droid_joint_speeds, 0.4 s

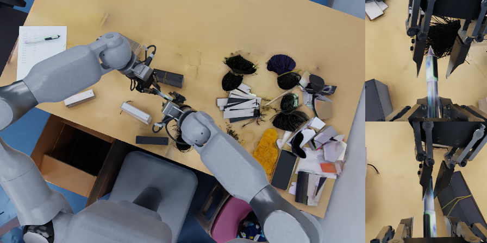R joints 64 61 -100 107 89 -26 -10, 498 57 142, 30 50 -81, 95 -18 24, 39. L joints 117 58 -73 -83 -65 8 62, 507 94 137, -9 -41 -91, -98 20 0, 13. Camera 337 -68 1137, 10 3 -99, 36 -93 0

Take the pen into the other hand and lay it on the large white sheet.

[0.41, -0.31, -0.17, 0.17, -0.12, -0.12, -0.39, 0.54, -0.19, -0.44, 0.21, -0.22, 0.08, 0.15, -0.09, 1.00]
